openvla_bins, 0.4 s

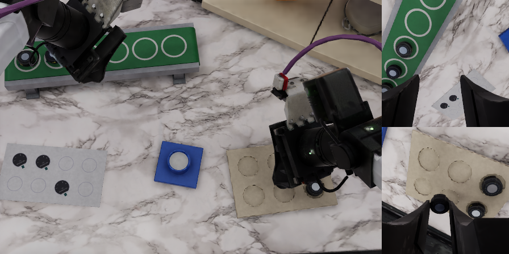R 156 75 816, -39 11 91, 87 -29 40, 28. L -164 -107 798, 35 9 93, 63 72 -30, 55. Camera 853, 1 -35 -94

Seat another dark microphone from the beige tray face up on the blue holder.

114 119 117 109 82 156 54 152 162 111 149 179 129 165
